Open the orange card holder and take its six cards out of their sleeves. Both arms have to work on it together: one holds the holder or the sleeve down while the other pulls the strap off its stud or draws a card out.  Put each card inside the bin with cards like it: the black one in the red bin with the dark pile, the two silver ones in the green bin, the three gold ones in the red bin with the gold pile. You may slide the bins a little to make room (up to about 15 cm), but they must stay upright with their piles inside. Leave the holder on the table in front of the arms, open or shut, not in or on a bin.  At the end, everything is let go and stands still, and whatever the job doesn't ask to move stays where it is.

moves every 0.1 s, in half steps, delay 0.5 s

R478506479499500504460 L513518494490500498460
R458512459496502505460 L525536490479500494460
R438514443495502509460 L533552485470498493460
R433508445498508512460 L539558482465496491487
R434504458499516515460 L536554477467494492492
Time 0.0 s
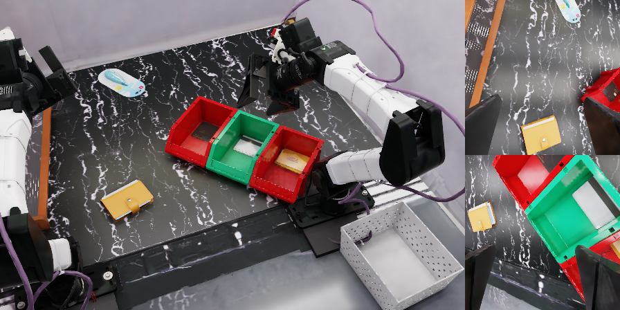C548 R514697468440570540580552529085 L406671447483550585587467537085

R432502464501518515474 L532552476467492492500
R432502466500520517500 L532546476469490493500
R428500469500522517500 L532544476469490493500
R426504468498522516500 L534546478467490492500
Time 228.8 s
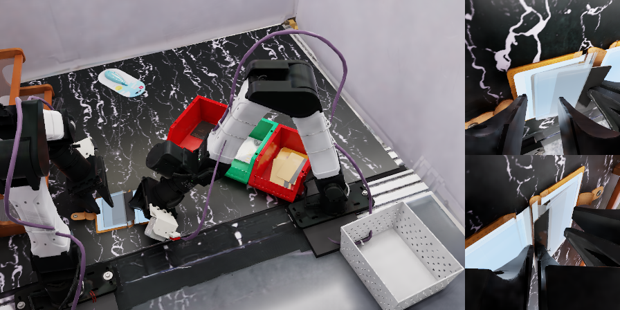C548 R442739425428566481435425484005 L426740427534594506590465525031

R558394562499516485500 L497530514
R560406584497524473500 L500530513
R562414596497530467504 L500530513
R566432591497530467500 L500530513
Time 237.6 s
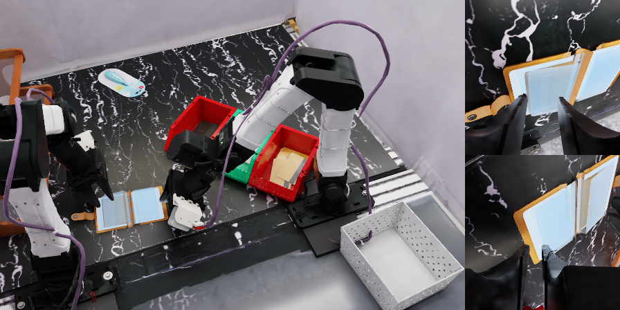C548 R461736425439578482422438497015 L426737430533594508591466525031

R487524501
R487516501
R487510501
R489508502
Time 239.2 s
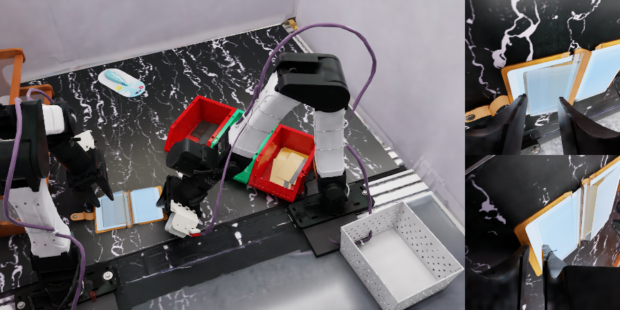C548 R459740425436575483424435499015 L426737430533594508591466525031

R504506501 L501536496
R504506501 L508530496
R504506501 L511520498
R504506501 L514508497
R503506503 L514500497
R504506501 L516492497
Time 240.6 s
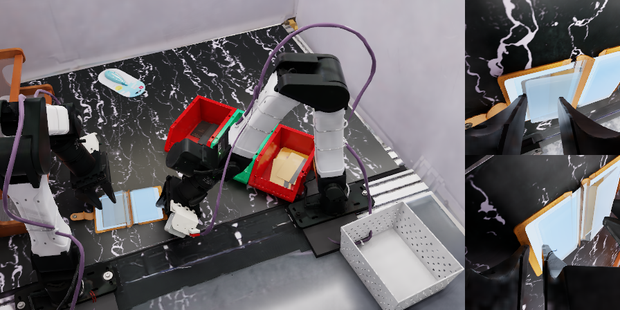C548 R458740425436575483424435499015 L427738430531595505592469523031

R504506501 L567460514503498480500
R504506501 L573472516503496480500
R504506501 L575482517503496482500
R504506501 L563490515503496482500
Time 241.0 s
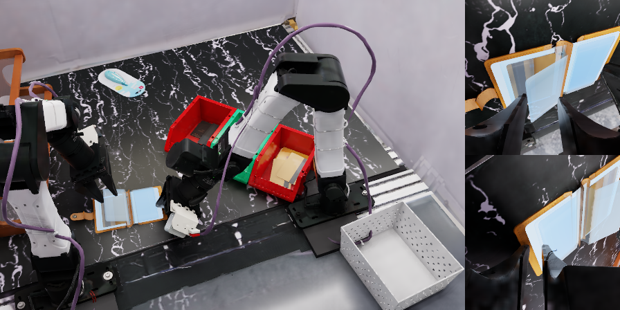C548 R458740425436575483424435499015 L430731430536593507590464523031

R504506501 L556502515502496484500
R504506501 L543510512502496490500
R504506501 L534514513501494492500
R504506501 L530516511500496494500
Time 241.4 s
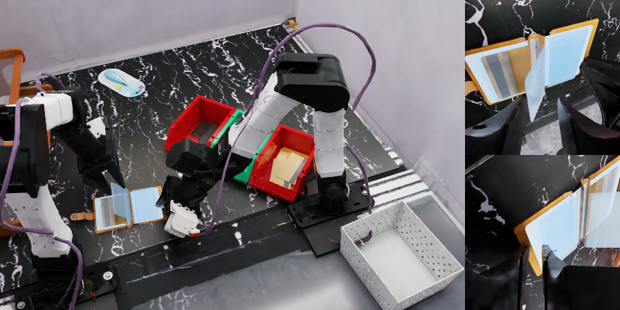C548 R458740425436575483424435499015 L436726432537593508590462522031

R504506501 L526520510500496494500
R504506501 L524524509
R504506501 L521524508
R504506501 L521522506
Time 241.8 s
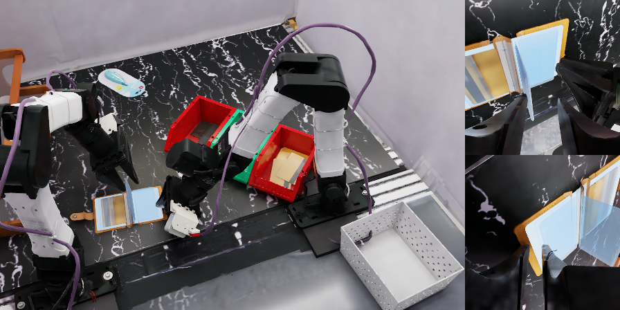C548 R458740425436575483424435499015 L443725433541591509588458522031

R504506501 L516520504
R504506501 L510520502
R504506501 L504518500
R504506501 L503518497
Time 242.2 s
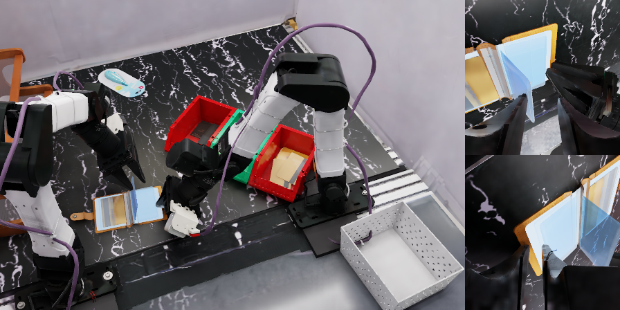C548 R458740425436575483424435499015 L447726435542590509587457522031

R504506501 L501516496
R504506501 L501516496
R504506501 L501514496
R504506501 L502508501
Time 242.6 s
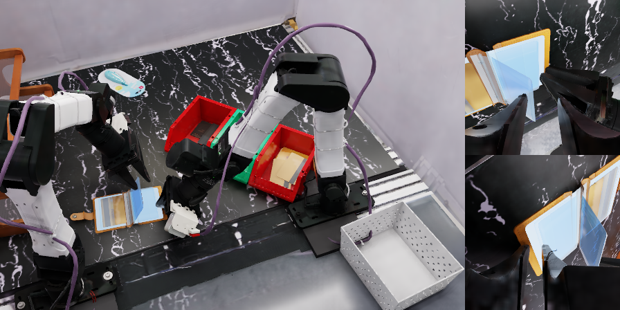C548 R458740425436575483424435499015 L449727435543590510587456522031

R504506501
R504506501
R504506501
R504506501
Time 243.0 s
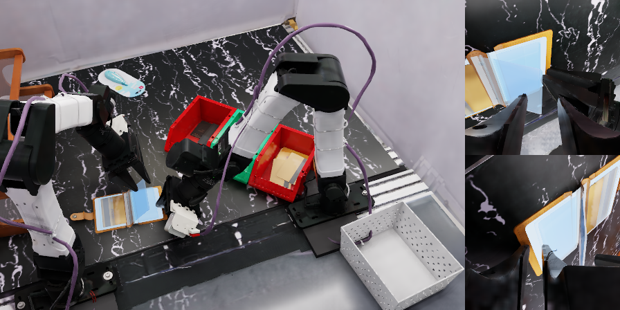C548 R458740425436575483424435499015 L449729435543590509587456524031

R504506501
R504506501
R504506501
R504506501
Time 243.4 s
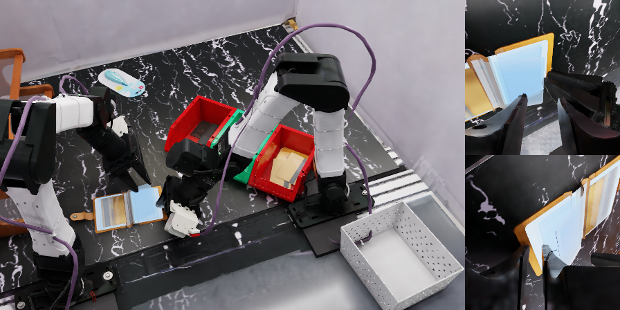C548 R458740425436575483424435499015 L449729435543590510587456524031

R504506501 L480500490495500513540
R504506501 L461500485492500527540
R504506501 L443500481489500541530
R504506501 L430496480488502549500
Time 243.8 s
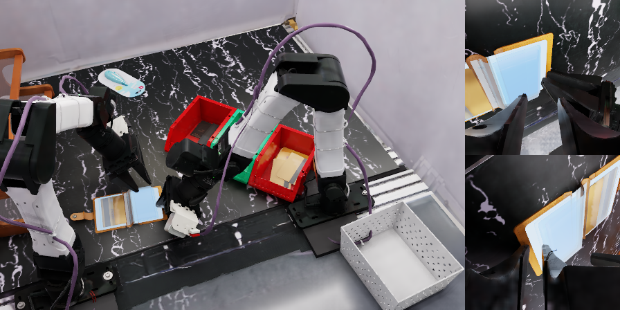C548 R458740425436575483424435499015 L449729435543590510586456524031

R504506501 L424494487491504554500
R504506501 L422496486490504556500
R504506501 L421502483488506555500
R504506501 L425504483489506553500
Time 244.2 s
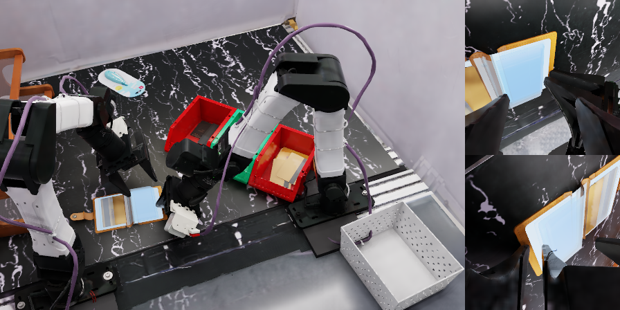C548 R458740425436575483424435499015 L447730433538592507589461526070

R504506501 L437502487491506546500
R504506501 L452504493496506535500
R504506501 L462506499497506525500
R504506501 L471510502499504519500
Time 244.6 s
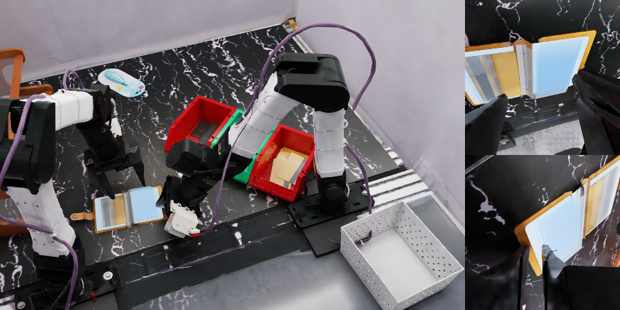C548 R458740425436575483424435499015 L438730432518598502594482528071

R504506501 L474514501498504516500
R504506501 L476516502501504515500
R504506501 L478518501501504515500
R504506501 L479520499501504515500
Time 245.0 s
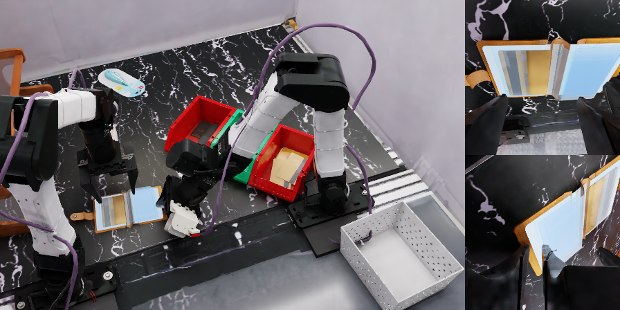C548 R458740425436575483424435499015 L433732430505600498596496527071

R504506501 L480514501500504513500
R504506501 L483510500500504511500
R504506501 L482504502500504511500
R504506501 L483502500502504511500
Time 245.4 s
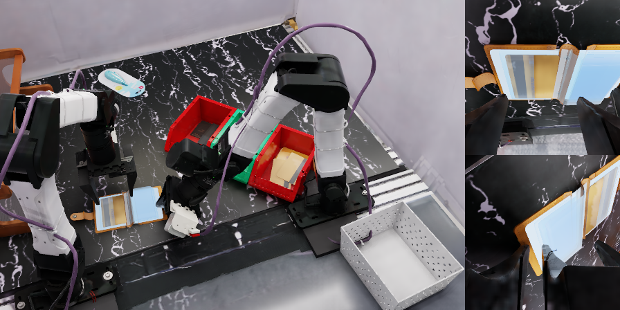C548 R458740425436575483424435499015 L432734429502600497596499527071

R504506501 L483500500500504511500
R504506501 L483500500500504511500
R504506501 L485500499501504509500
R504506501 L490500498500504506500
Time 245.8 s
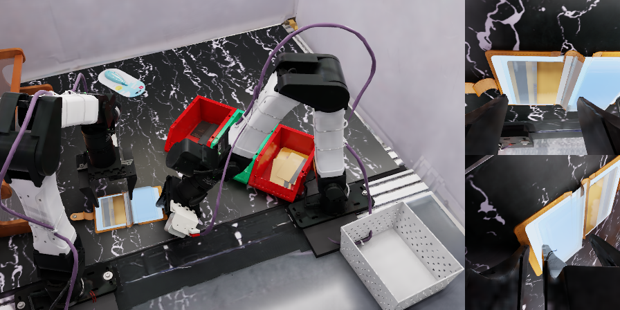C548 R458740425436575483424435499015 L431736429501600497596500527071

R504506501 L494500498
R504506501
R504506501
R504506501
